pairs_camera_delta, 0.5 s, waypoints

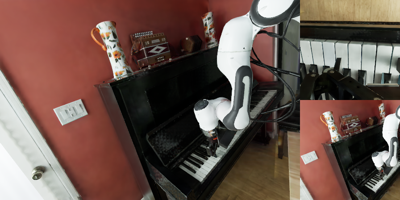R 399 292 720, 46 79 40, -70 61 -39, 89. Camera 601, -28 -92 -29

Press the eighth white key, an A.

position x=+6 y=+0 z=-4 rotation rx=-0.7 ry=-0.2 rz=+0.1
